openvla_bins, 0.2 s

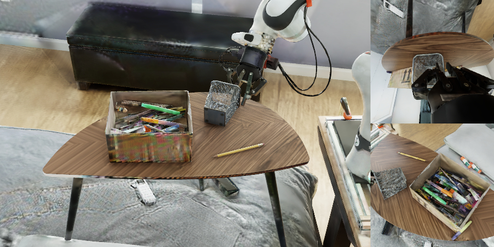R 167 -72 1537, -35 94 -2, 88 32 -34, 31. Camera 960, 1 -77 -63

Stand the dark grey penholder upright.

128 128 128 127 128 128 0
